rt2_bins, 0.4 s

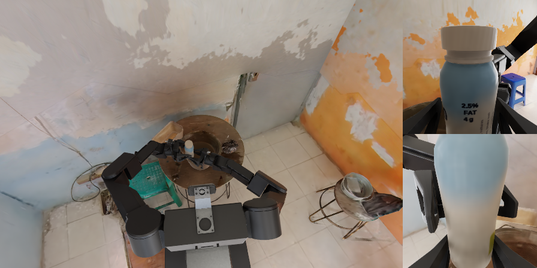R 439 36 240, 42 91 0, 91 -42 0, 43. L 441 36 281, -18 -98 12, -98 18 -1, 61. Camera -164 7 1325, 56 -3 -83, -10 -99 -3

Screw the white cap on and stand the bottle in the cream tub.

0 128 128 128 128 128 128 255 127 127 128 128 129 126 88
